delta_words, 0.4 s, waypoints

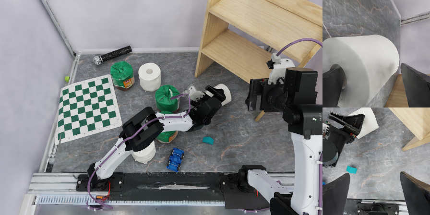R 311 618 374, -5 66 75, 100 0 6, 77. L 224 863 547, 24 28 93, 53 -84 11, 82. Camera 951, -3 87 49, 100 3 0

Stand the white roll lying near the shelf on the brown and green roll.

R right 0 open 1 L away 3 tipaway 0 open 1
